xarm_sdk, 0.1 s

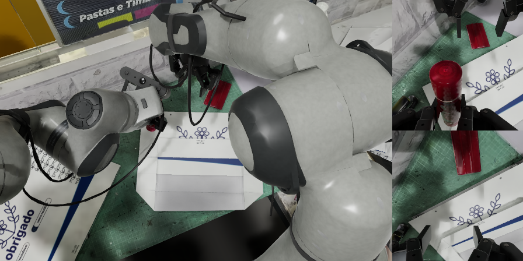R 534 -230 166, -12 15 -98, -82 -58 1, 64. L 502 -106 155, 31 -42 -86, -82 -58 -1, 30. Camera 19 -14 1019, 41 -18 -89, -41 -91 0
right.set_servo_cartesian([533.8, -230.4, 165.8, 179.2, 10.9, -54.8])
right.set_gripper_position(618)
left.set_servo_cartesian([502.3, -106.1, 155.4, -179.4, -31.2, -55.1])
left.set_gripper_position(292)

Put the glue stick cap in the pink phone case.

right.set_servo_cartesian([525.8, -187.8, 212.3, 177.5, 16.6, -59.8])
right.set_gripper_position(530)
left.set_servo_cartesian([502.3, -106.2, 155.3, -179.4, -31.2, -55.0])
left.set_gripper_position(0)
